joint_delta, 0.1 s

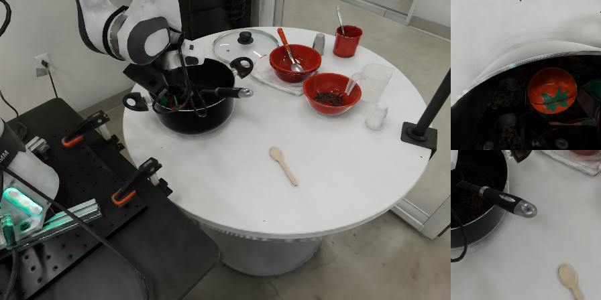R joints 13 42 0 -139 0 182 13, 424 93 38, 0 0 -100, 0 100 0, 68. Camera 61 -480 617, 45 49 -75, 70 -71 -4

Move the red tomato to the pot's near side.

R496447503473499473499499
